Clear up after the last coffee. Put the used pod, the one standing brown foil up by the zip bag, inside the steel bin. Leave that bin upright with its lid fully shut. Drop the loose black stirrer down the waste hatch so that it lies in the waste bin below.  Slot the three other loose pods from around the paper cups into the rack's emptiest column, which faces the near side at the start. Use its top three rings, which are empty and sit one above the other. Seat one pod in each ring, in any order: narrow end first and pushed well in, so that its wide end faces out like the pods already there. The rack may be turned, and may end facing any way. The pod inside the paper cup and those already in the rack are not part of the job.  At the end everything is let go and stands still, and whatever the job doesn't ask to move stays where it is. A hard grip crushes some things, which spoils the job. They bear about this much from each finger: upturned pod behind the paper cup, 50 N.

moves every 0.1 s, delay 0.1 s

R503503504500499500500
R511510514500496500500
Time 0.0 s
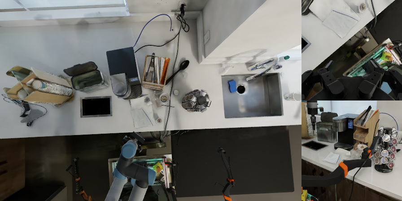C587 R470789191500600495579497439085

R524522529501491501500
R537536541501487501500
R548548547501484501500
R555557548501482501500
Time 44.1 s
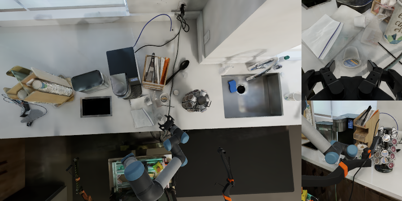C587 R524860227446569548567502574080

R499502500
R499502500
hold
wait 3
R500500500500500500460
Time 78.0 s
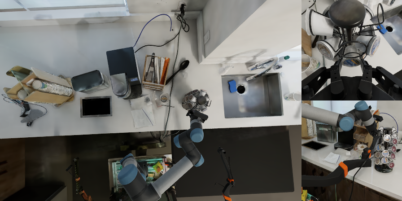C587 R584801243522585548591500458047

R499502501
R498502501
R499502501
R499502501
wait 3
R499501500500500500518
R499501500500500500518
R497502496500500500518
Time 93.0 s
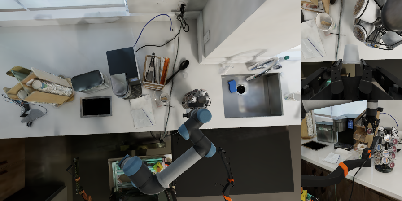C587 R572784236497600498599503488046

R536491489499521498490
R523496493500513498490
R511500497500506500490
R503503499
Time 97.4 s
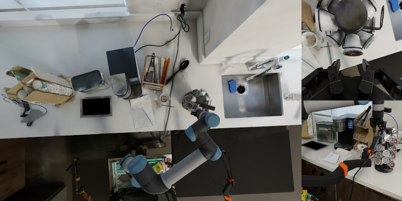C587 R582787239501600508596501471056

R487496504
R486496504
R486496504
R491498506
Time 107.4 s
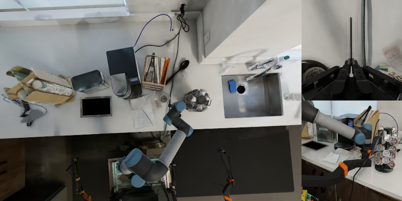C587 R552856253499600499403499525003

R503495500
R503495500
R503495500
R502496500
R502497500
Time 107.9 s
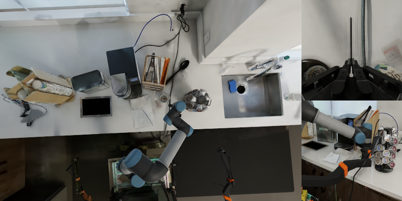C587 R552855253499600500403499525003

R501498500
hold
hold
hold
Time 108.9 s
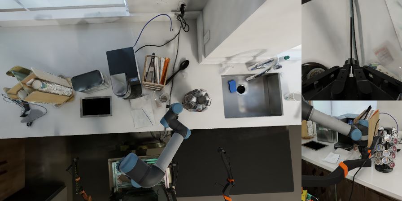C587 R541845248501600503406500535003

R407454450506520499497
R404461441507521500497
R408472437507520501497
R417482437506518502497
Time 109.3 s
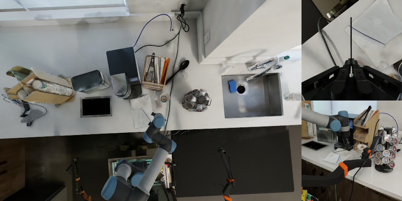C587 R508830229503599510418497557003

R430492443505516502497
R446498454504512502497
R465502470503508502497
R483503486501503501497
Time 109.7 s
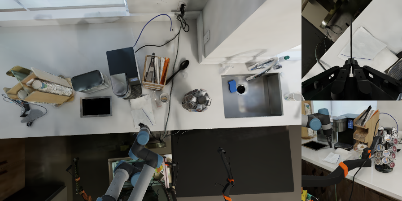C587 R487827211504599516429492570003

R494503496
R498502500
R498502500
R498502500
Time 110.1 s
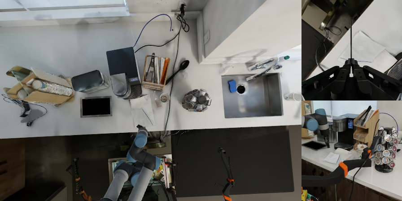C587 R486828211503599516430491571003

hold
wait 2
R498500504
R491499514499501501497
R481498530499503502497
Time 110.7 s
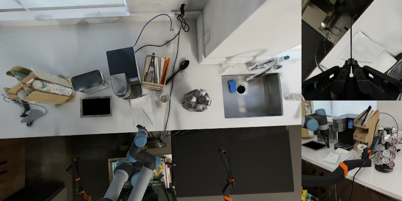C587 R485828212503599515430491571003

R468498546498504503497
R455501559497505503497
R439506568496506503497
R423514571495507503497
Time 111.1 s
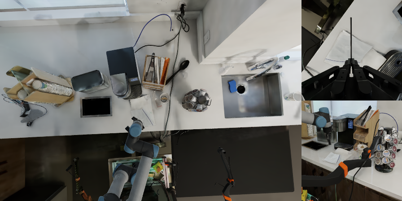C587 R470828231500599511434491575003

R408523569495507502497
R395532563494507501497
R388539552495507500497
R386543540495507500497
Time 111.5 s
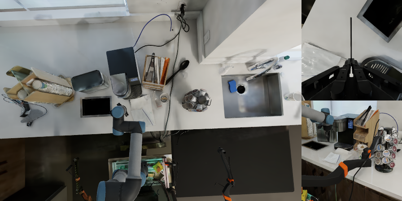C587 R434839255498600504442495581003

R392545527496506499497
R405542516497506499497
R425535507498504498497
R453522502499503499497
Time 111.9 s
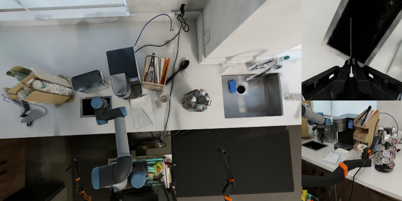C587 R399854262499600500448499585003

R479510501
R495502501
R500499502
R500499502
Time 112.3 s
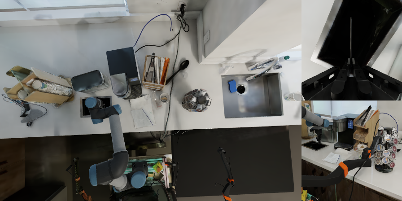C587 R394856262500600500448500586003

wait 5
R500500500500500500540
R500500500500500500540
R500500500500500500540
R500500500500500500540
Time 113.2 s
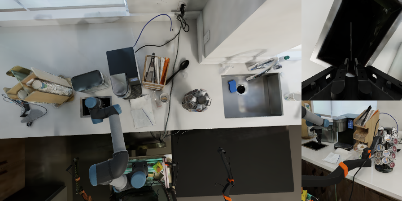C587 R394856262500600500448500586028

R500500500500500500540
R500500500500500500540
R500500500500500500533
R500500500500500500520
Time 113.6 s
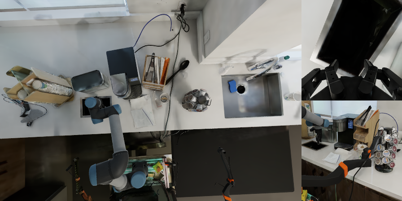C587 R394856262500600500448500586077

R500500500500500500508
hold
hold
R504482491
R512443469
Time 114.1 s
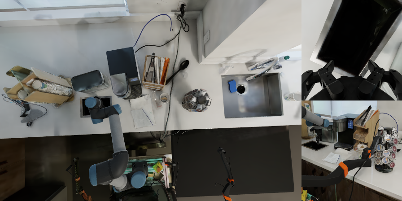C587 R394856262500600500448500586085

R520409446
R520415445
R512454468
R505487490
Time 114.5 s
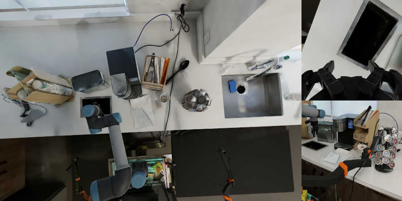C587 R399829245500600500448500586085

hold
hold
hold
hold
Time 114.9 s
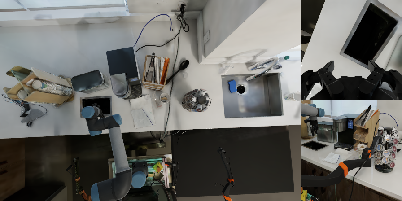C587 R400829245500600500448500586085

hold
hold
hold
hold
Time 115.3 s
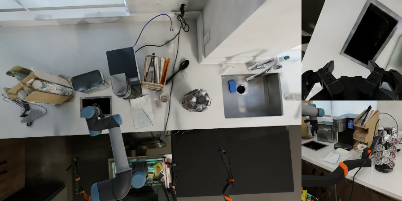C587 R400829245500600500448500586085

hold
hold
hold
hold
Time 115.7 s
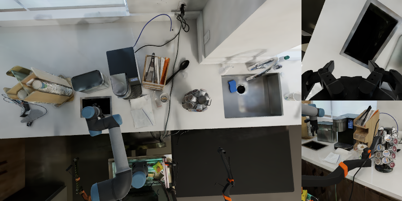C587 R400829245500600500448500586085

hold
hold
hold
hold
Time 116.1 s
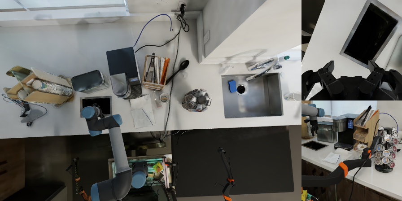C587 R400829245500600500448500586085

done
